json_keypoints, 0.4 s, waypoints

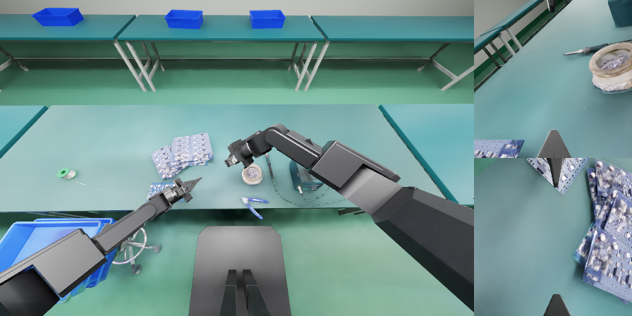R 490 59 203, -3 69 -72, 72 52 46, 0. L 438 180 146, 63 -77 -12, -72 -52 -46, 0. Base. Camera 220 26 702, 50 -1 -87, 0 -100 1
{"right": {"points": [493.9, -23.7, 290.5, 482.7, 53.7, 198.9, 497.1, 64.1, 208.1]}, "left": {"points": [362.1, 272.4, 160.0, 430.4, 174.9, 141.7, 444.8, 185.4, 150.8]}, "base": [0.0, 0.0, 0.000]}

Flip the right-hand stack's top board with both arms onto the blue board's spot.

{"right": {"points": [493.3, -23.9, 289.5, 475.8, 48.8, 194.0, 501.0, 67.3, 209.8]}, "left": {"points": [360.8, 271.3, 161.0, 425.1, 171.2, 137.5, 450.3, 189.9, 153.0]}}
